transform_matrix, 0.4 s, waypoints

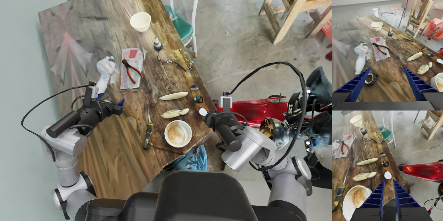R 400 -117 136, 69 17 -70, 7 -98 -17, 26. L 444 321 203, 80 -22 -57, -27 -96 -1, 103. Camera 150 1 862, 33 12 -94, 4 -99 -11
right matrix: 0.716 0.067 0.694 0.400 -0.073 -0.983 0.170 -0.117 0.694 -0.173 -0.699 0.136; gripper: 0.026
left matrix: 0.542 -0.272 0.795 0.444 -0.163 -0.962 -0.218 0.321 0.825 -0.012 -0.566 0.203; gripper: 0.103

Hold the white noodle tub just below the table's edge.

right matrix: 0.934 -0.041 0.354 0.290 -0.125 -0.968 0.220 -0.033 0.334 -0.250 -0.909 0.087
